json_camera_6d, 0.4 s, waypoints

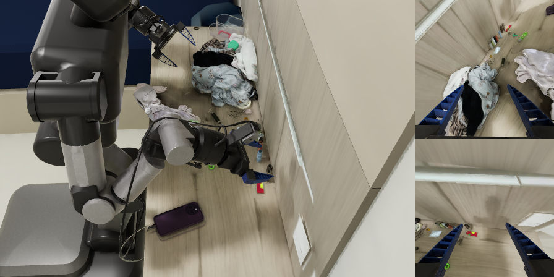R 151 63 1103, 82 21 53, 21 76 -62, 102. L -91 -321 1521, 76 64 10, -64 77 -1, 102. Camera 1149, 0 -64 -77
{"right": {"position": [0.151, 0.063, 1.103], "rotation": [0.531, -0.621, -0.577, 0.211, 0.756, -0.619], "gripper": 0.102}, "left": {"position": [-0.091, -0.321, 1.521], "rotation": [0.079, 0.055, -0.995, -0.643, 0.766, -0.009], "gripper": 0.102}}

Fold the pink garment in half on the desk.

{"right": {"position": [0.151, 0.063, 1.103], "rotation": [0.531, -0.621, -0.577, 0.211, 0.756, -0.619], "gripper": 0.102}, "left": {"position": [-0.157, -0.319, 1.562], "rotation": [-0.290, 0.277, -0.916, -0.694, 0.598, 0.401], "gripper": 0.102}}
